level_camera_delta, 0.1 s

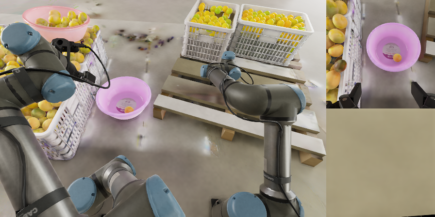R 426 880 868, 7 100 -3, 94 -8 -34, 55. L -324 477 515, 3 87 49, 100 0 -6, 88. Camera 911, 2 78 63, 100 -2 0

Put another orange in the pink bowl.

R499493500500500501461
